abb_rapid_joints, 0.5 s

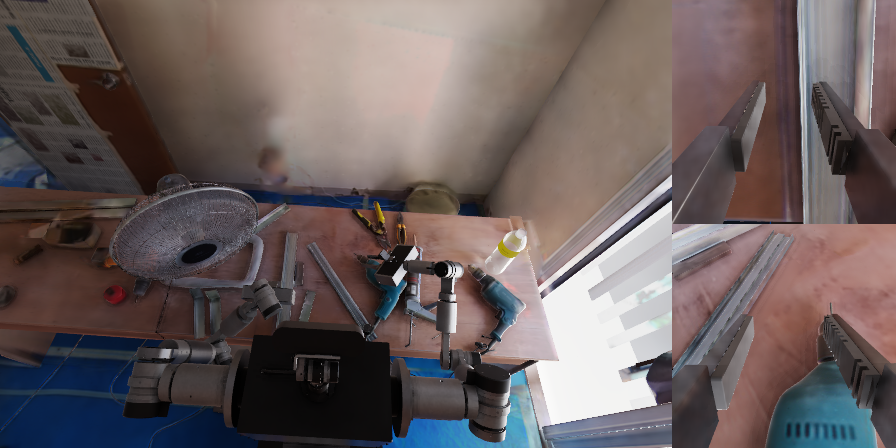R joints 129 -82 -91 -80 53 88 -45, 502 -137 117, 38 70 -60, 84 -53 -8, 39. L joints -104 -99 149 -122 6 130 -54, 348 189 60, 25 0 -97, -3 -100 0, 26. Camera -134 -24 1275, 57 1 -82, 5 -100 2
T_ROB_R: MoveAbsJ [129.0,-81.7,-90.9,-80.3,52.7,88.4,-44.5], vmax, fine, tool0;
T_ROB_R: g_MoveTo 38.6;
T_ROB_L: MoveAbsJ [-104.3,-98.9,148.8,-122.3,5.8,129.7,-53.9], vmax, fine, tool0;
T_ROB_L: g_MoveTo 25.9;

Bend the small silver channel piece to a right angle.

T_ROB_R: MoveAbsJ [120.6,-82.3,-92.2,-74.1,72.9,93.6,-74.5], vmax, fine, tool0;
T_ROB_R: g_MoveTo 3.2;
T_ROB_L: MoveAbsJ [-106.6,-112.4,153.4,-105.4,9.7,123.6,-51.7], vmax, fine, tool0;
T_ROB_L: g_MoveTo 30.8;
